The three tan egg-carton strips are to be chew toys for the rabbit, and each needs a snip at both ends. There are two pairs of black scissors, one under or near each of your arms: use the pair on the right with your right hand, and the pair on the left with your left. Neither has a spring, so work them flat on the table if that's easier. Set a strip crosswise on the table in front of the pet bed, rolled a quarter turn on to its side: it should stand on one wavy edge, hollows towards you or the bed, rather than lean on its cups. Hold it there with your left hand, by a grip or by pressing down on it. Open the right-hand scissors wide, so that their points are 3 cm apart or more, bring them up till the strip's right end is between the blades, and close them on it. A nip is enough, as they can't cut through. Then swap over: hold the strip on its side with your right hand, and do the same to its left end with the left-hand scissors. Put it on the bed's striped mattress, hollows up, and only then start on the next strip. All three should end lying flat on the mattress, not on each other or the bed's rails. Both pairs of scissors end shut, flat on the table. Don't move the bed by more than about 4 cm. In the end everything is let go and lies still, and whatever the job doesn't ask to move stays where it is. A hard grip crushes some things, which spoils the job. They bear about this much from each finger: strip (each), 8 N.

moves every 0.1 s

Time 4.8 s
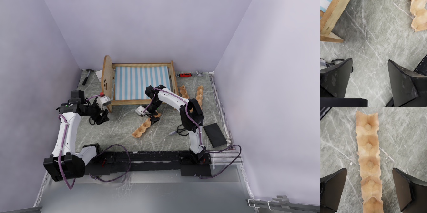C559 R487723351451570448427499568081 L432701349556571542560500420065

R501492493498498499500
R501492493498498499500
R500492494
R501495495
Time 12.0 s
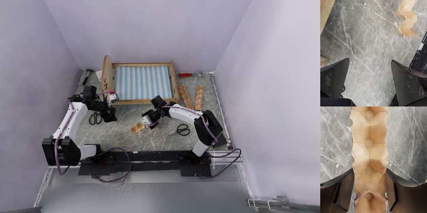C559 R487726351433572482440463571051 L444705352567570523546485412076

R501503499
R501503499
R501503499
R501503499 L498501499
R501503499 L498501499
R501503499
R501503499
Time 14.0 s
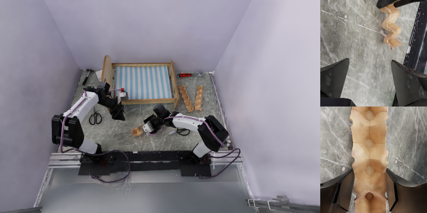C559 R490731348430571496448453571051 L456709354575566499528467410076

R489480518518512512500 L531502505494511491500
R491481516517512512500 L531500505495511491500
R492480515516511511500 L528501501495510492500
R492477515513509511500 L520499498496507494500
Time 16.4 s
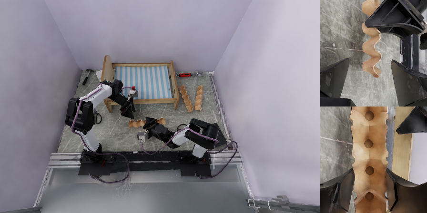C559 R487727354425534556490410541051 L471712358581554476505453412076

R499491502501501504500
R499495500
hold
hold
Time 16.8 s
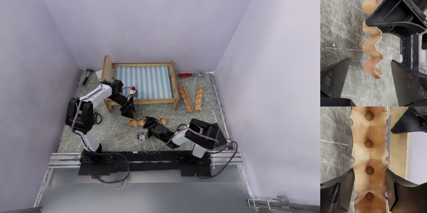C559 R487725355424531558493409540051 L471712358581554476505453412076

hold
L504506495500501499500
L508512490500503498500
L509521485500503498500
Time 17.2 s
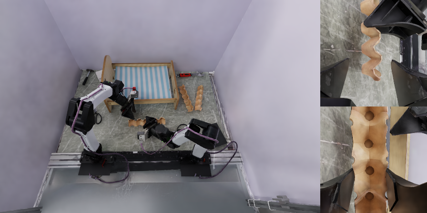C559 R487725355424531558494409541051 L473713356581553474503453412076

L508528483
L504522489
L504518493
R500502500 L504514496502498498500
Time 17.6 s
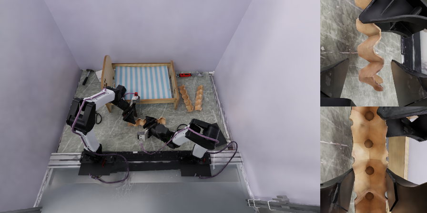C559 R487724355424530558494409540051 L474720352580553472500452412076

R500502500 L504515493
R500502500 L503511494
R500502500 L503508495
R500502500 L502507496
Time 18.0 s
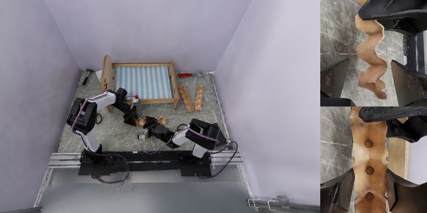C559 R487724355424531558494409540051 L475725350580552472500452412076

L502507494
L502506494
L502506494
L502505495
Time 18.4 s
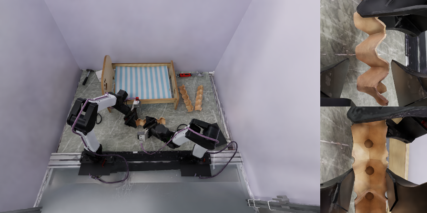C559 R487725355424531558494409541051 L476728349580552471500452412076

L501502496
L500499498
L500498498
L499497498
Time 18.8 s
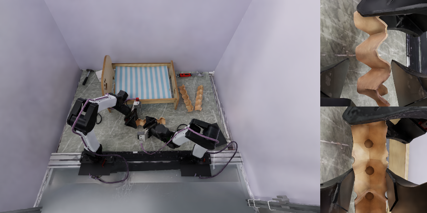C559 R487725355424531558494409541051 L476728349581552472500452412076

L499497498
L499497498
hold
hold
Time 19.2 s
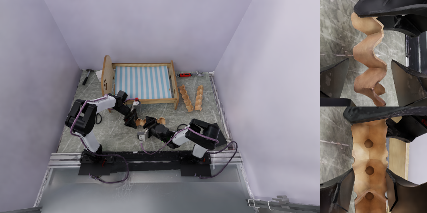C559 R487725355424531557493409541051 L476727348581552473501453412076

hold
hold
L500501500500500500464
L500501500500500500464
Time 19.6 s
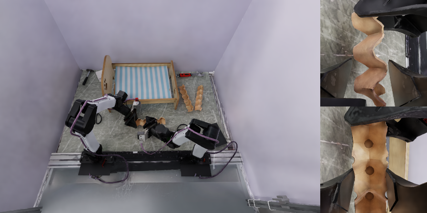C559 R487725355424531557493409541051 L476727348581552473501453412054

L500501500500500500475
hold
hold
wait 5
R500500500500500500520
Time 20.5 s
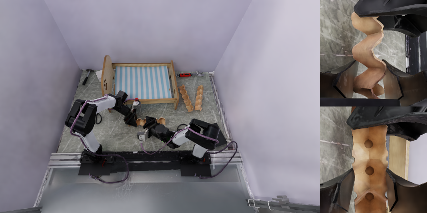C559 R487725355424531557493409541053 L476728348581552473501453412042

R500500500500500500520
R500500500500500500515
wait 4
R501495487
R502489475
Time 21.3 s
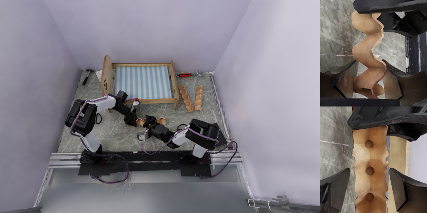C559 R487724353424531557493409540071 L476728348581552473501453412042

R507484463
R513480459498502500500
R518487470497505499500
R532499485491506495500 L500501500502500501500
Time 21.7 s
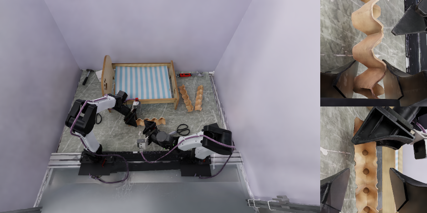C559 R486715340420527553495408540071 L476728348581552474501453412042

R547511497485506491500 L500502501505500502500
R553516501483505489500 L500503501507500503500
R554518501480504488500 L500503502513500504500
R553526497477501486500 L500503505518500506500
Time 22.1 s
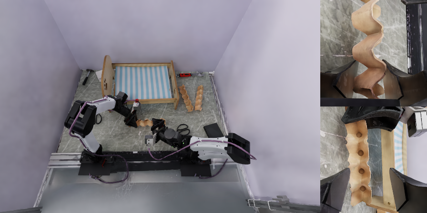C559 R499711342423534554497413550071 L476729347581553475501457410042

R548533494476499484500 L499504506519500506500
R546531493474498485468 L499505510522499508500
R543526492473497487468 L499508512524499509500
R541521493472496489478 L499509513527498510500
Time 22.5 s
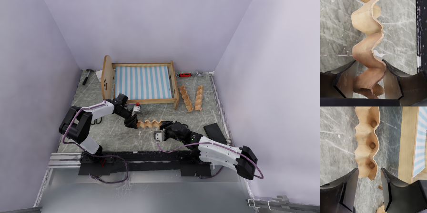C559 R515718344430553548490427567039 L476730346578560484501474404042

R540517492472495491500 L499508515529498509500
R536517490471493491500 L499509518530497509500
R534518488471491492500 L499509520531496509500
R531517487471490493500 L499511521529496508500
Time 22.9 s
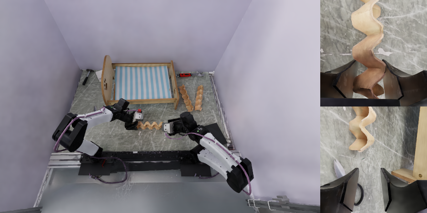C559 R528721348436568536490446584039 L476734345573568497499497400042

R531518486470490494500 L499512522528496507500
R531515486470489495500 L499516523522495505500
R529511487473490496500 L500519522517496504500
R518505485480490499500 L501513522513496502500
